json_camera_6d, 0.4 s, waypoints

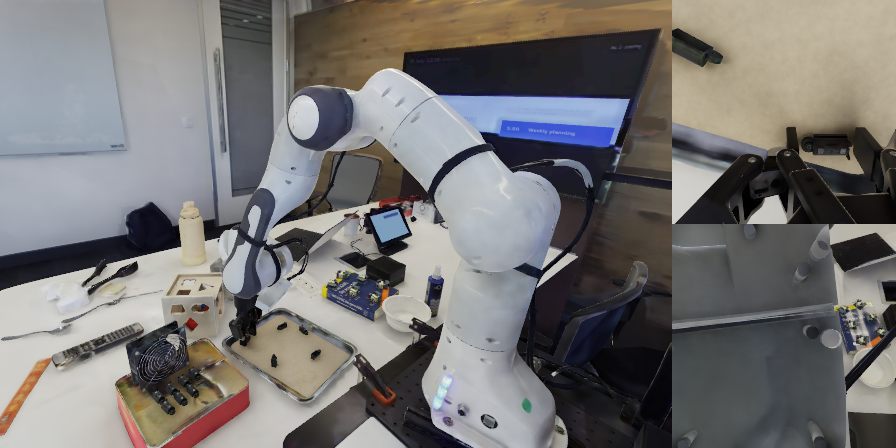R -252 326 940, -5 94 34, -31 30 -90, 45. Camera 664, 6 -94 -35
{"arm": {"position": [-0.252, 0.326, 0.940], "rotation": [0.948, 0.154, -0.278, -0.313, 0.305, -0.899], "gripper": 0.045}}

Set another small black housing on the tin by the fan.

{"arm": {"position": [-0.252, 0.326, 0.940], "rotation": [0.948, 0.153, -0.279, -0.314, 0.303, -0.900], "gripper": 0.006}}
